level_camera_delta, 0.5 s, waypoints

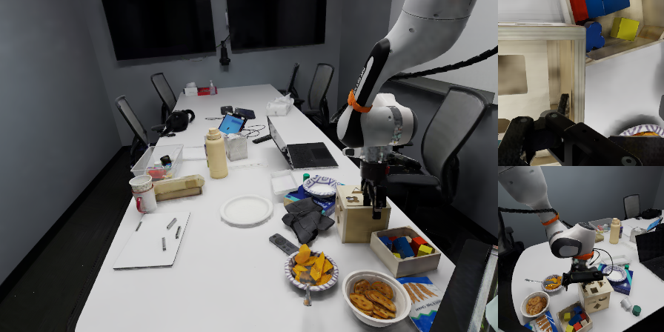R 329 513 697, -2 98 -21, -9 -21 -97, 88. Camera 656, -3 43 90, 100 8 0

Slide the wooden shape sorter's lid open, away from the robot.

R502524525499501499500
